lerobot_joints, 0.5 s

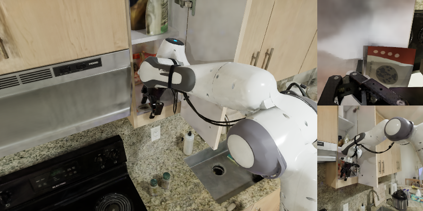R joints 15 16 -8 -94 19 121 -95, 685 148 649, 17 28 -95, -98 -7 -19, 88. Camera -60 385 1276, 74 -29 -61, -37 -93 0
{"j1.pos": 15.2, "j2.pos": 15.8, "j3.pos": -8.4, "j4.pos": -93.9, "j5.pos": 19.4, "j6.pos": 121.3, "j7.pos": -95.4, "grip.pos": 100}

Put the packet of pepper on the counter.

{"j1.pos": 15.2, "j2.pos": 13.5, "j3.pos": -8.3, "j4.pos": -97.2, "j5.pos": 20.2, "j6.pos": 124.0, "j7.pos": -96.3, "grip.pos": 79}
